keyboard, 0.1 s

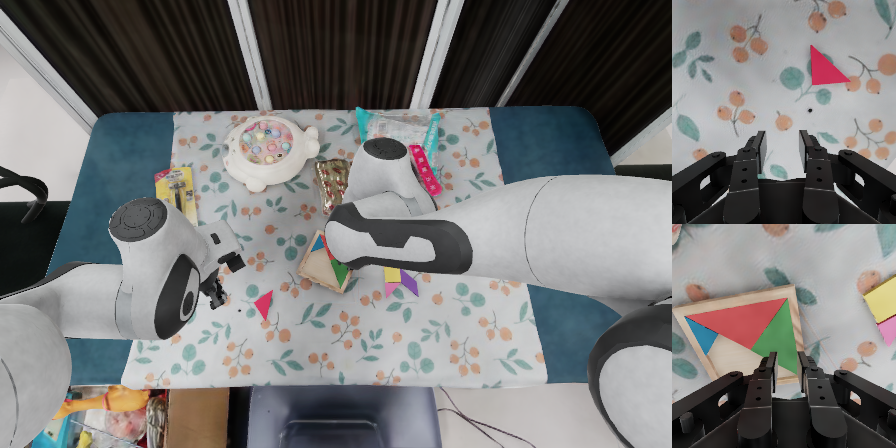R 24 789 267, -16 96 -24, 83 0 -55, 19. L -246 743 195, 0 100 0, 53 0 -85, 30. Camera 840, 0 91 41, 100 0 0

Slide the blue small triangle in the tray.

R> a12 w10 e1
